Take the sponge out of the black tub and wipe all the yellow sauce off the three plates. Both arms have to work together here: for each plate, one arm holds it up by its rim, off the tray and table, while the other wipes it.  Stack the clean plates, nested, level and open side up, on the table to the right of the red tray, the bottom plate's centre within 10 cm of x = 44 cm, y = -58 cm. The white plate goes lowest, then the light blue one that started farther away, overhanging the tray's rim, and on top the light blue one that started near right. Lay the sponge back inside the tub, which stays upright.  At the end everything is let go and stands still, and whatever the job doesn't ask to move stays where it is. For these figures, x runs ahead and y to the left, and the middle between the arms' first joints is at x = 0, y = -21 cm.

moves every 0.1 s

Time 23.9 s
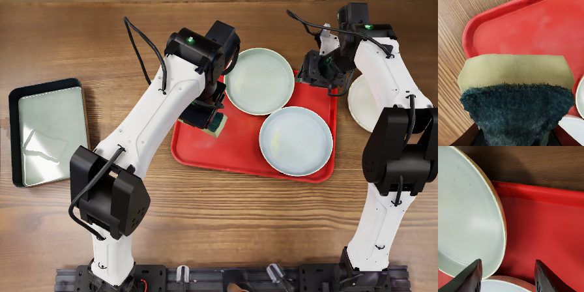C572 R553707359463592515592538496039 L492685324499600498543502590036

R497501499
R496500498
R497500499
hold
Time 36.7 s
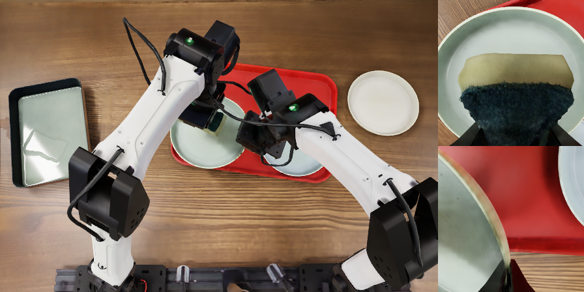C572 R517700314465593508586535463003 L492685324500600499543501590036

R540499512501508499498
R553496516502509500498
R566494518502508500498
R572495518502506500498
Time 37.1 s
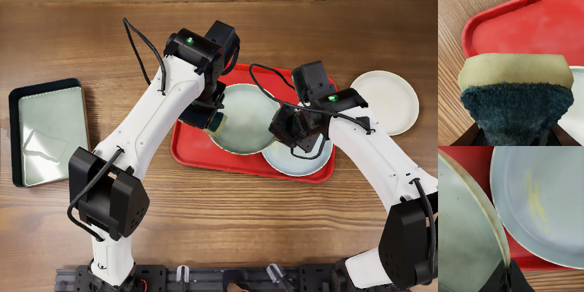C572 R537700320469594512580533450003 L492685324500600499543501590036

R574496517502503500498
R572496516503500500498
R570494519504498501498
R570493524505497501498
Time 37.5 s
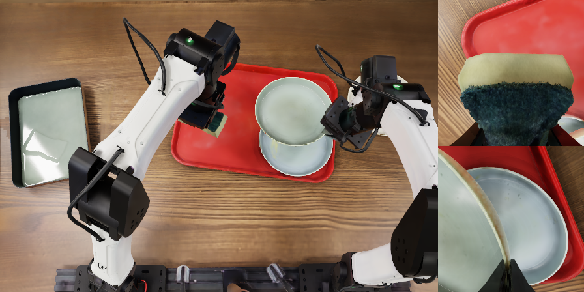C572 R565700323473595514575530441003 L492685324500600499543501590036

R571495527505496501498
R572497526505496501498
R573497527506496500498
R574497527506496500498
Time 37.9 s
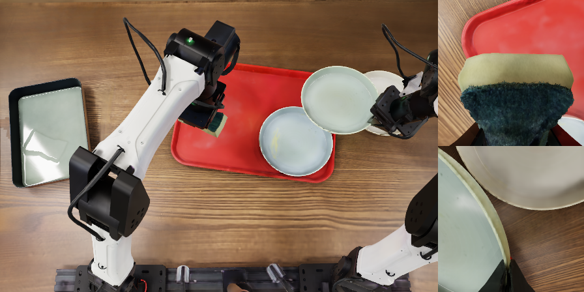C572 R592699330475595516573530438003 L492685324500600499543501590036

R575497528506496499498
R576499529506496499498
R567508522504496500498
R557518515501496501498
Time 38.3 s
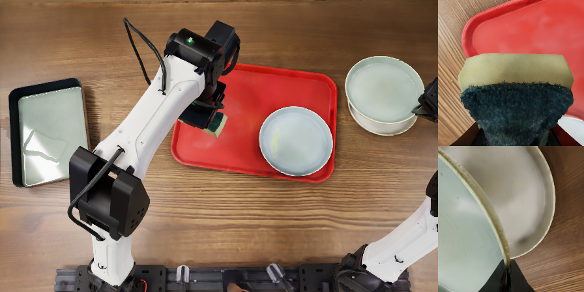C572 R618700335476595518572530437003 L492685324500600499543501590036

R533525508500494502498
R516528506501493501498
R504518506502494501498
R501510507502495501498
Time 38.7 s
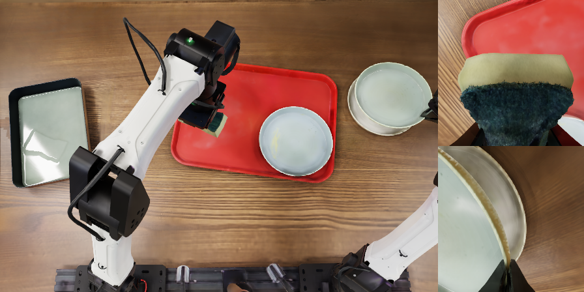C572 R624705335475595516574530439003 L492685324500600499543501590036

R499509505501497502498
R500509505501498502498
R500508505
R500508505
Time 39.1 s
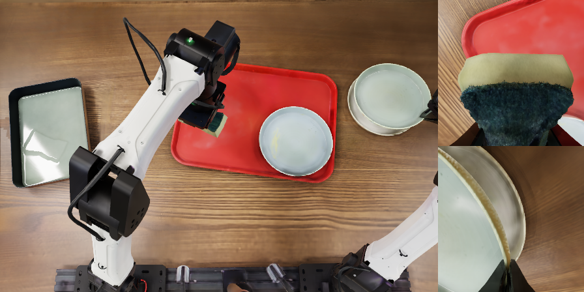C572 R624707335474595515574530440003 L492685324500600499543501590036

R500506505
R500501506
R500498505
R501497504
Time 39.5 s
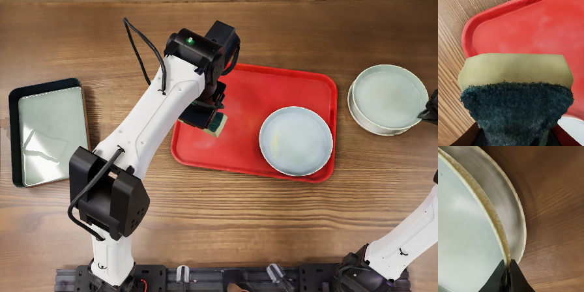C572 R624708336473595516575531441003 L492685324500600499543501590036

R500497503
R500498502
hold
hold
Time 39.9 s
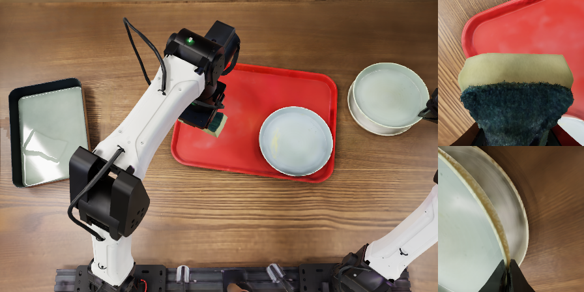C572 R624708336473595517575532441003 L492685324500600499543501590036

hold
R501502503
R501503506500499499498
R499508503499500500498
R496513497497500502498
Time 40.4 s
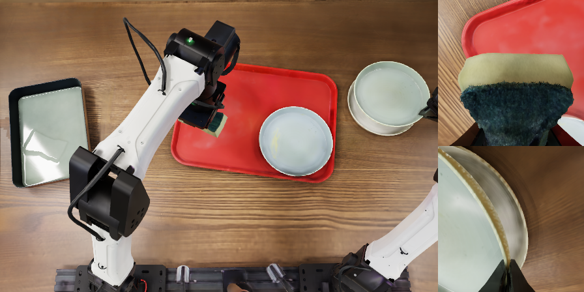C572 R625708338473595517575532442003 L492685324500600499543501590036

R495516496497500502498
R494520496497500502498
R495520497498500501498
R495520497498500501498
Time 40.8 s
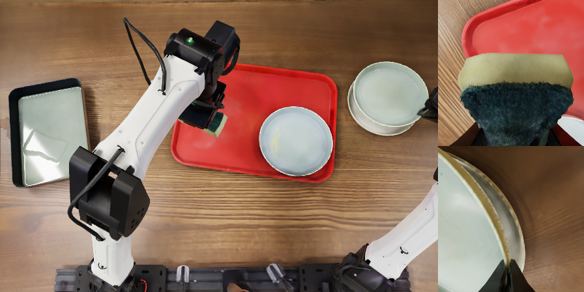C572 R626711339474595519575532442003 L492685324500600499543501590036

R495516496
R493512494497500502498
R493510493496500502498
R492509493496500502498
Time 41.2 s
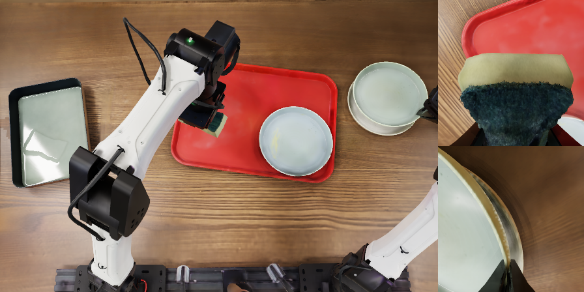C572 R626713340475595520575532442003 L492685324500600499543501590036

R493509493496500502498
R493509493496500502498
R495508493496500501498
R497506494497500501498
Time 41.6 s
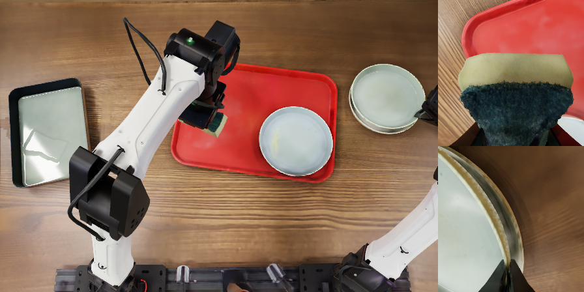C572 R625714338473595518575533442003 L492685324500600499543501590036

R499504496
R499502497
R500500499
hold
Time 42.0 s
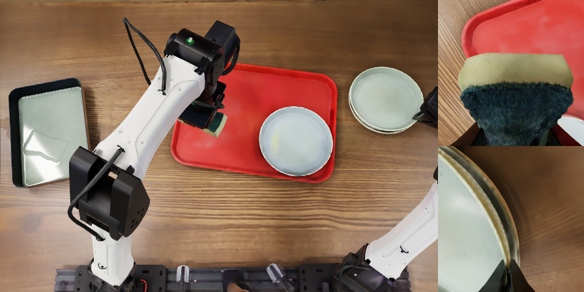C572 R625715338473595517575532441003 L492685324500600499543501590036

hold
R500498501
R501498501
hold
R500498501
R500498501
R500499501
hold
R500499501500500500528
R500499501500500500528
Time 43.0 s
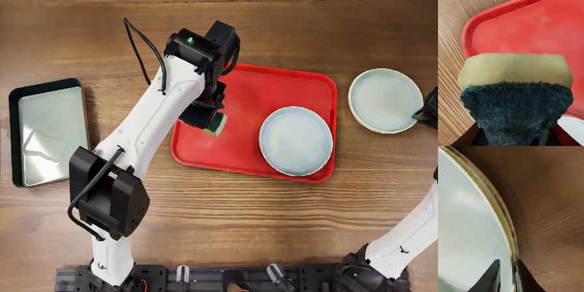C572 R625715337473595517575532441021 L492685324500600499543501590036

R501499501501500499518
R501499501
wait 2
R502490504502500499508
R505481507504500497508
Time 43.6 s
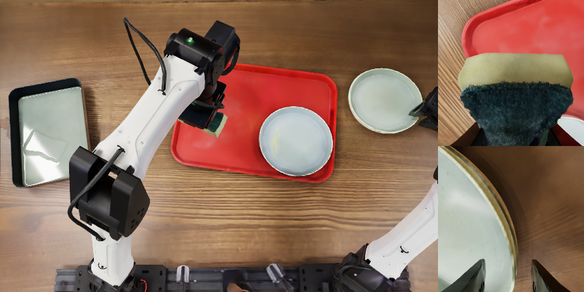C572 R625715338473595517575532441036 L492685324500600499543501590036

R506466511505499496506
R506451515507499495500
R487447515507491496500
R466450511505483498500
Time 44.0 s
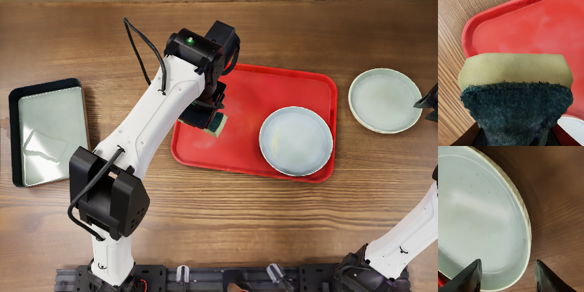C572 R623706339473595516577532444040 L492685324500600499543501590036

R447460508505471500500
R440470507507463501500
R439477509511457502500
R440480512513455502500
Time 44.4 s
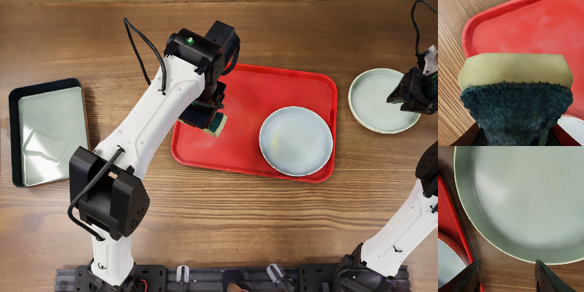C572 R603700340466594506590535475040 L492685324500600499543501590036

R439481513515453503500
R439480513516452503500
R439481514516452504500
R438484512515452504500
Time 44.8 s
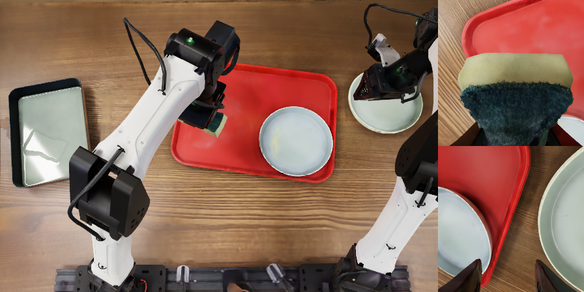C572 R582696343462592497590537523040 L492685324500600499543501590036

R444508493507457507500
R451532473498462509500
R471545483501473506500
R487542507511482503500
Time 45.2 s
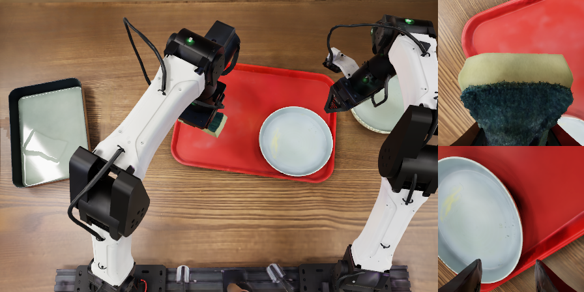C572 R568705340461591487574540554040 L492685324500600499543501590036

R495525512511490502500
R496512502503494503500
R496504498500496503500
R496503500501497502500
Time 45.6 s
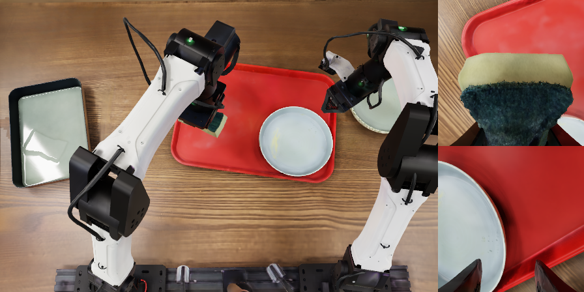C572 R568709342461592490571536560040 L492685324500600499543501590036

R496503501501498502500
R496503500
R496503500
R497503500
